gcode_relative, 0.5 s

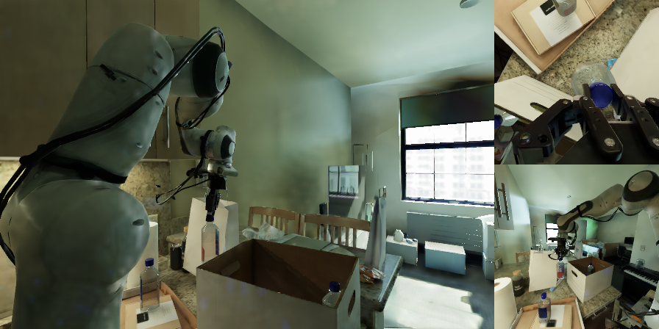R 552 313 349, -12 16 -98, 86 51 -2, 30. Camera -111 -358 547, 80 60 0, 60 -80 -1

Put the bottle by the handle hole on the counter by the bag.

G91 G1 X-0.4 Y1.0 Z-117.6 A-0.2 B0.0 C0.0 S0.0
